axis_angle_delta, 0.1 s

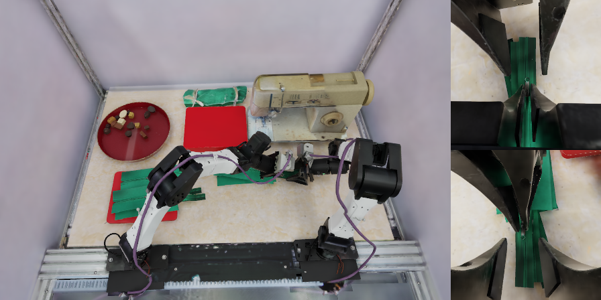R 269 -229 35, 18 91 -37, 98 -19 -1, 41. L 273 -200 31, -9 -84 -53, -96 21 -18, 8. Camera -168 6 954, 51 0 -86, -4 -100 -2

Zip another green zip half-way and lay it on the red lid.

right position: 0.0 0.0 0.0; gripper: 4.2
left position: -0.1 0.1 1.6; rotation: 0.56 0.83 0.08 0.8; gripper: 0.0
